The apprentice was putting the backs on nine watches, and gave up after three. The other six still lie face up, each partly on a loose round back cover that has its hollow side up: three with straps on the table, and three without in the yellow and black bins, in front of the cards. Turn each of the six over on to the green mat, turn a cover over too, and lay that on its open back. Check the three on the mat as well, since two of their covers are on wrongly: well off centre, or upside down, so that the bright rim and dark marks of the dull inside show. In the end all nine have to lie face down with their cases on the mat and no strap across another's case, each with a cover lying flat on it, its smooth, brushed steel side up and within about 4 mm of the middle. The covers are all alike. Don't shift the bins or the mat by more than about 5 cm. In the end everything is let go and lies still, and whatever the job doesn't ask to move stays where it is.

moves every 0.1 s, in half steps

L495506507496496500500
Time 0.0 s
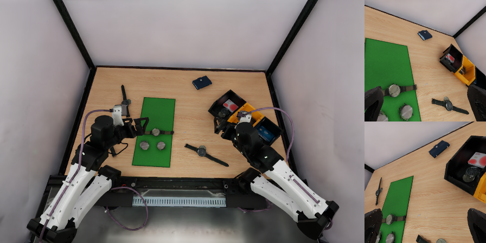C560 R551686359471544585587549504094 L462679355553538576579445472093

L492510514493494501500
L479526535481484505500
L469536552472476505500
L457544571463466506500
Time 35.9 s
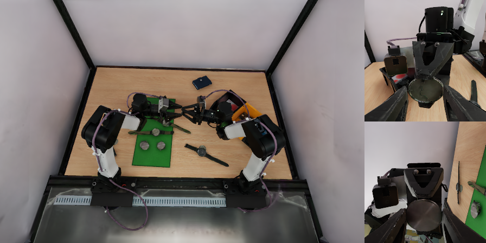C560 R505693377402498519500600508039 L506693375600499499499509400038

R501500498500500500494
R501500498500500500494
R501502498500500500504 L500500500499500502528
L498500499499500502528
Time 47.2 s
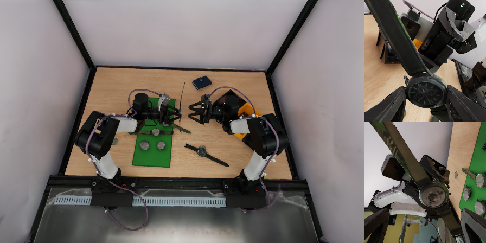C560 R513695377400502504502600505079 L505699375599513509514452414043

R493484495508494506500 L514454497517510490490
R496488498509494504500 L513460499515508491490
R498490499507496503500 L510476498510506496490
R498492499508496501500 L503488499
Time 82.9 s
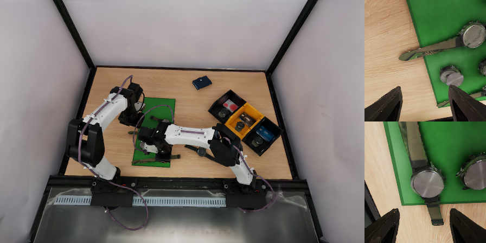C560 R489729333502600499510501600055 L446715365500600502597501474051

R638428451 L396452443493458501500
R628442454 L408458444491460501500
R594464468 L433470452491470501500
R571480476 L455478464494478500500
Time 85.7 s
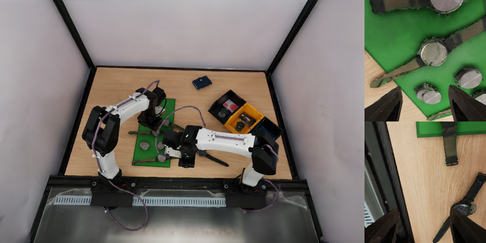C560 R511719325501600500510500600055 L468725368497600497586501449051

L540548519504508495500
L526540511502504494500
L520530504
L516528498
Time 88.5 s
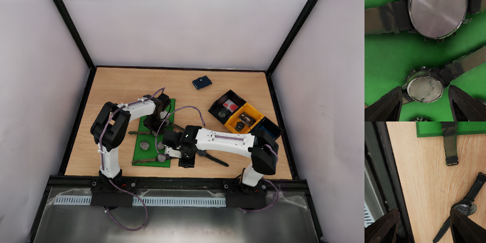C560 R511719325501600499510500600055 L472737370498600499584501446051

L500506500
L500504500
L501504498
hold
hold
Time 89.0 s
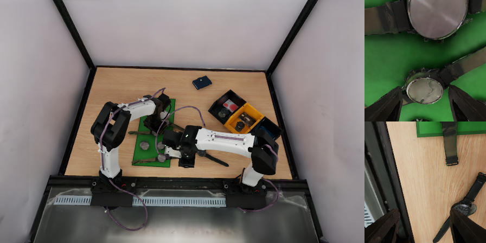C560 R511719325501600499510500600055 L473738370498600499584501447051

hold
hold
hold
hold
L500502500
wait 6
L500500500500500500482
L500500500500500500482
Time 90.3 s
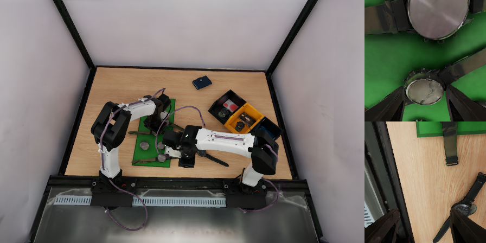C560 R511719325501600499510500600055 L472738370498600499585501447042

L500500500500500500488
L501502498498500499495
L501502498499500497495
L501502498498500499495
L501498498500500500505
L501496498
L501488498
L499480497
L495468491
L491458485
L488450482
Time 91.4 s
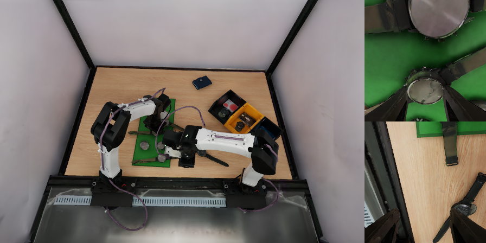C560 R511719325501600499510500600055 L472737370497600499585502447038

L485442479
L486444481
L488454482
L489466485
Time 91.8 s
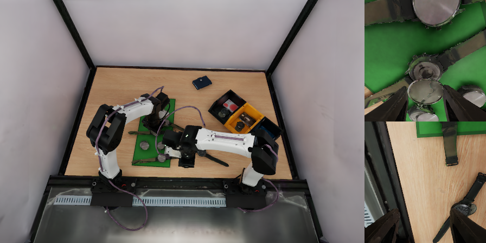C560 R511719325501600499510500600055 L471732368498600500585502447038

L490476487
L491478490
L493478491
L495478491
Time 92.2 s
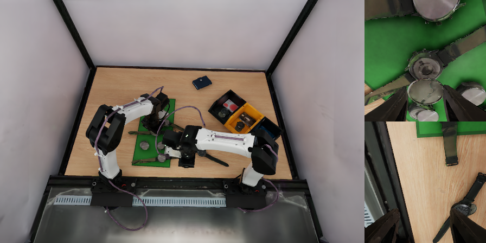C560 R511719325501600499510500600055 L471732367497600499585502447038

L496480494
L497486497
L498494499
hold
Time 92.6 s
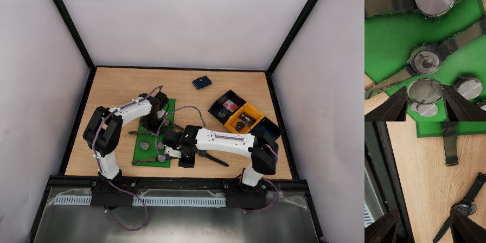C560 R511719325501600499510500600055 L470729366498600500585502447038

hold
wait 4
R500498504498508506500 L505496504503500493500
R502496510495518511500 L509492504506500485500
R503488525490542528500 L523480507513500469500
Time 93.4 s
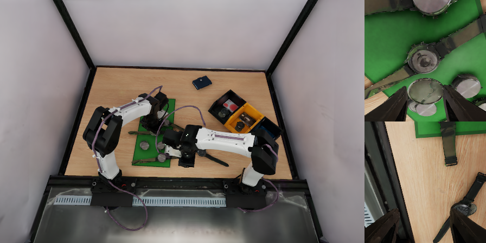C560 R511719326499600499512502599055 L471729365500600499585499447038

R503480538486566544500 L537466511523500451500
R505470550480590563500 L553448522533504431500
R498462556477604575500 L564438533540506419500
R488460560473604584500 L575432538548512412500
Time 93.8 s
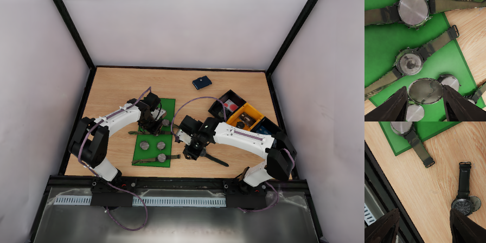C560 R516715334473596498550516585055 L475724365527596510583482447038

R481460561471602590500 L583430541551518411500
R475458565469592593520 L588426543557526411500
R473452569469584595520 L589416546563532412500
R470444572471572596513 L589408546569540414500
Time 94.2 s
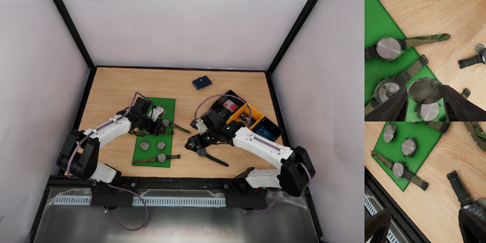C560 R517712344440580508572549550075 L484719366561576523568464436038

R471438575474562598500 L587398545574544416500
R473434573477548597500 L586388543579550420500
R478428573481540596500 L581384539584552425500
R480420574485526593500 L577392533585558432500
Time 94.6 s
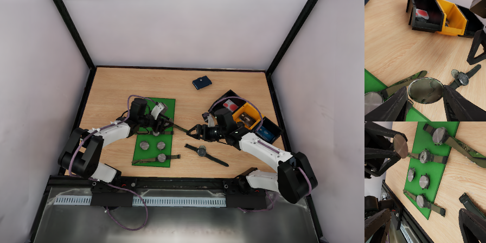C560 R517708356418553522557579520075 L495710371587543525542465416038

R483420571488518590500 L571396523588560435500
R488420571490504585500 L560400517587560443500
R493420564493496579500 L553400509587556448500
R492416555498488571500 L540402508576546458500
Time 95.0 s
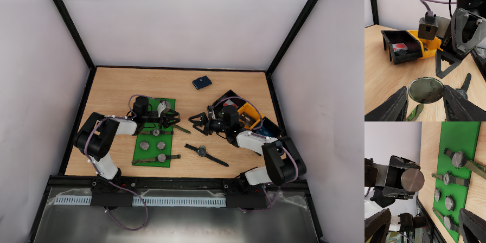C560 R517704369407525526527596505075 L504703374598515510512483402038

R490416546504482562500 L527410507567534465500
R482420527510482550500 L514434502549522477500
R474420521514484539500 L506458500532514485500
R475426509519488527500 L503476503521508491500
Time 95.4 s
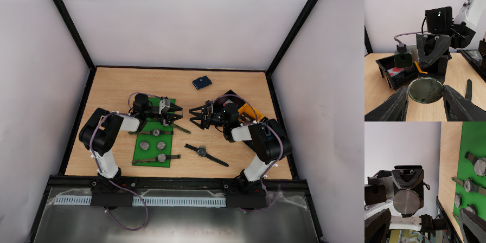C560 R515700376403506522507600502075 L507695374600504500500501400038

R476440501518492519500 L503484508516504494500
R483460493514494513500 L502486512514502493500
R488472488510494508500 L502488512513500495500
R494478493508496506500 L502490512510500496500
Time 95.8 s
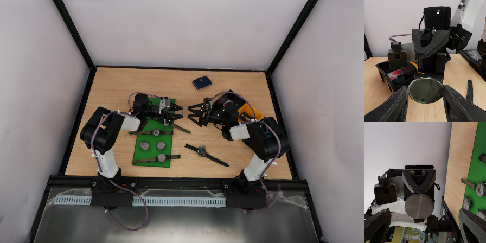C560 R513696377402501520502600505075 L508694374600502499499504400038

R496480494508498506500 L499490508508498497500
R496480494508498506500 L498492506505498498500
R496482494508498506500 L498500504
R496484494507498503500 L499504502
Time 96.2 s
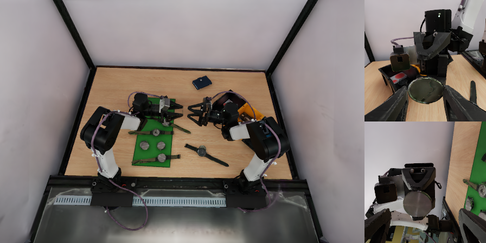C560 R513694376402499520501600507075 L508692375600500499499508400038

R498490495506498502500 L499504502
R499496497 L499504502
L500504500
L500504500
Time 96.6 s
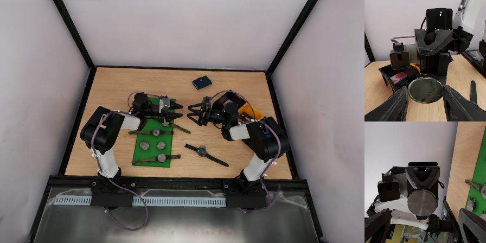C560 R512693376402498519500600509075 L508692375600500499499508400038

L500504500
L500504500
L500504500
L500504500
L500504500
L500504500
L500504500
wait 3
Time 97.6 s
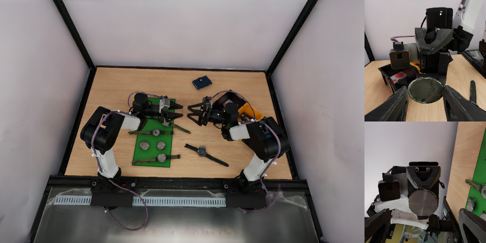C560 R512693376402498519500600509075 L508693375600501499499507400038

hold
R497500501
R494500500
R483498499
R474496500
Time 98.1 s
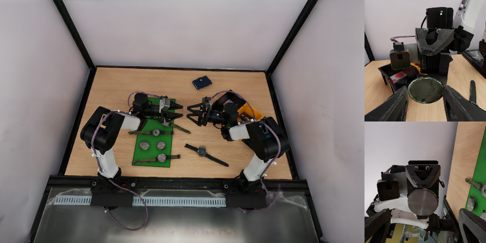C560 R511693375402498518500600509075 L508693375600501499499507400038

R471496503
R472496510
R481500514
R487502514498506499500
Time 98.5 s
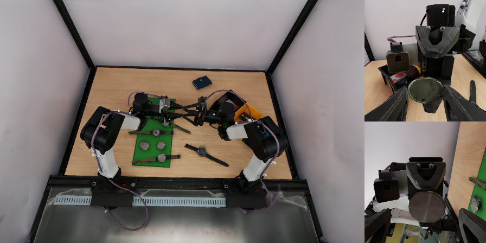C560 R507692374401498516499600509075 L508693375600501499499507400038

R495502513498506499500
R497502512
R498502510
R499502508
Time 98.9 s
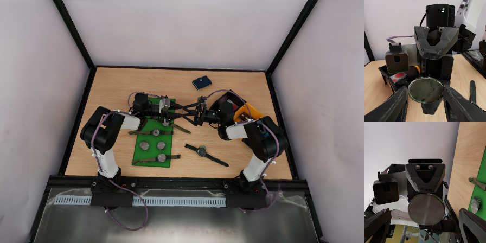C560 R507692375401498517500600508075 L508693375600501499499507400038

R499502508
R499502508
R498502506
hold
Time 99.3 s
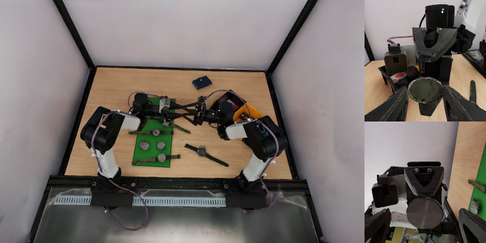C560 R506693376402499518500600508075 L508693375600501499499507400038

hold
hold
hold
R501500498500500500460
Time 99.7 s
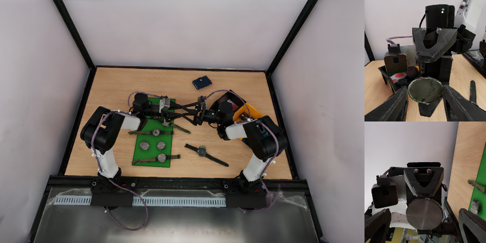C560 R506693376402499519500600508068 L508693375600501499499507400038

R501500498500500500460
R501498498502500501471
R501498498502500501494
R501498498502500501494
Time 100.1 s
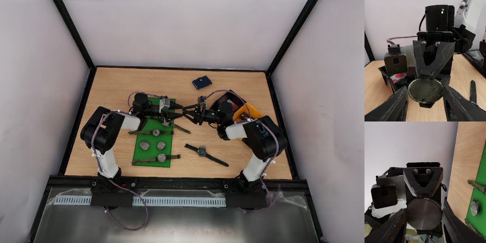C560 R506693376402499519500600508039 L508693375600501499499507400038

R501498498502500501495
R501498498502500501505 L498500499500500500528
L499500497500500500528
L499500497500500500520
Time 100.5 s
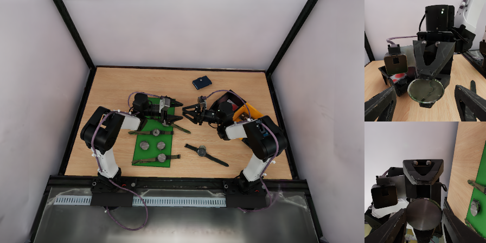C560 R506693376402499519500600508039 L507693375600501499499507400065

L501500498
L500500500
hold
R505500498 L496498500
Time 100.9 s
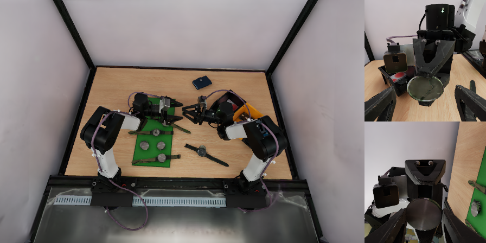C560 R506692376402498519500600509039 L507693375600501499499507400065

R508502497 L491498501
R515504495 L475498503
R524506495499500497500 L461496505
R518514493503502488500 L437482515502494501500
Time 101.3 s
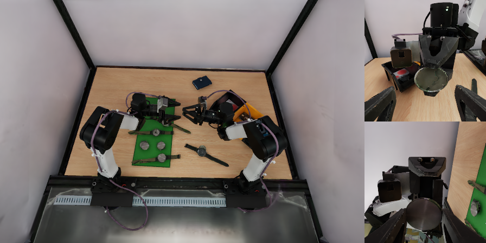C560 R507693376402498519500600509039 L504694377600501502502506400065

R515520491509504480500 L422466519503490499500
R493530486515504465500 L401442530504480500500
R478544486520506452500 L386422539507472499500
R462562488524502438500 L378416547505468498500
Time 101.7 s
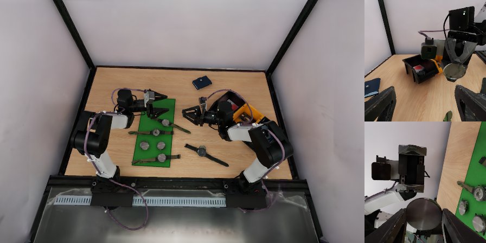C560 R506695374403510521513598516039 L487687385598501517517507402065

R454568491528498427500 L376418552503466499500
R458570497532492418500 L376422557498466499500
R464574493535486411500 L377414561498466499500
R470578489536474404500 L388408555502470501500
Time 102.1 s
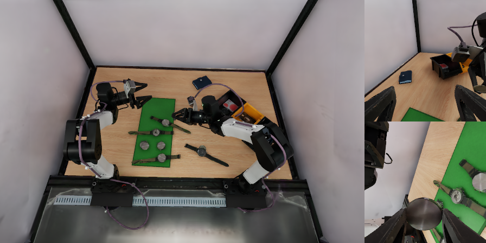C560 R495701374410537522543584534039 L466679396592501539539507408065

R473586487536464398500 L399412549502474501500
R477600482534452393500 L430432531500484500500
R484608476532442388500 L453446519502490501500
R493602471530430387500 L479462504
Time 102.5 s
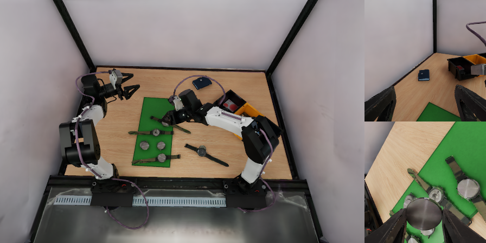C560 R485709374430570516563549560039 L454672402587501550550505414065

R498592469528420386500 L493468497
R507588468523416393500 L500468494506504500500
R516586468519416397500 L500466494508504501500
R531584467510432415500 L500466494510504502500
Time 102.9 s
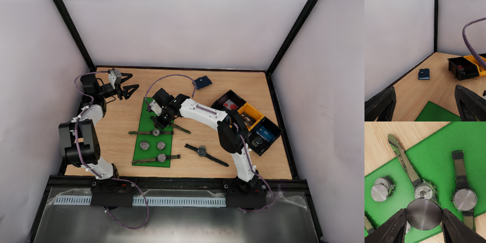C560 R476720372462592509548511587039 L453672402586502551550503414065

R539576473503448432500 L500466494510504502500
R546556478498470454500 L500468494508504501500
R540536487497484471500 L503474493506502500500
R531516489496492483500 L502484494
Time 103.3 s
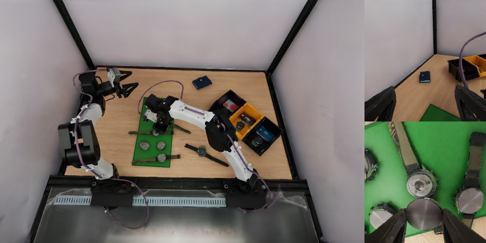C560 R478729370480598507535501594039 L453668402587500549549507413065

R522506490496494488500 L502494496
R521506487494496489500
R521506487493498491500 L499504502
R519506486493498491500 L499504502
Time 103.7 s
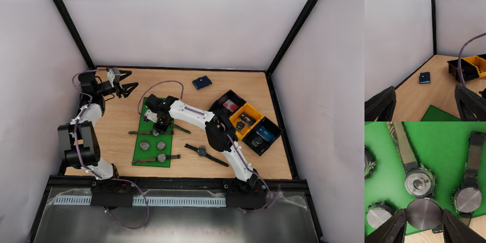C560 R479729371481598507533500594039 L453667402587500549549508413065

R518506488493498491500 L499504502
R515504489494500493500 L499504502
R510502491496500494500 L499504502
R504502495 L499504502
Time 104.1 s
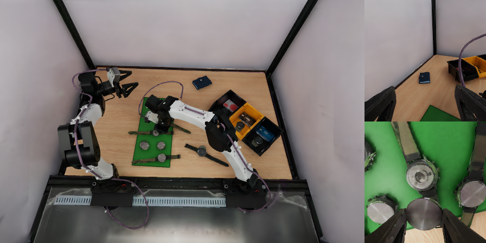C560 R481730369485599505533501594039 L453667402587500549549507413065

L499504502
L499504502
L501504503
R497498501 L499504502
L499504502
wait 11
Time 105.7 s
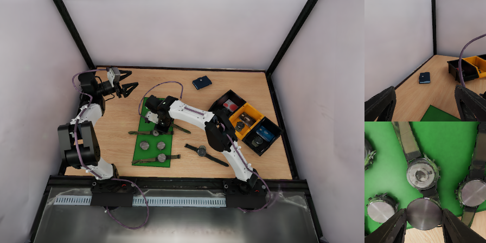C560 R481730369485599504533501594039 L453667402587500549549508413065

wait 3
R497502501
R495504502
R485508505
R476514505
R466524508
R467532506
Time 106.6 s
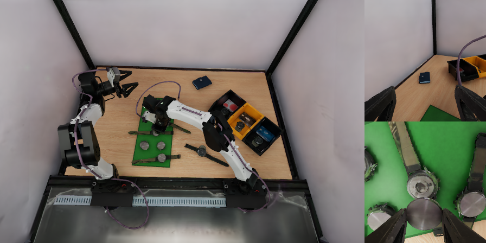C560 R476731370483598506532500595039 L453667402587500549549507413065

R472532505
R478530501495502496500
R489524500495504496500
R496522498495504496500
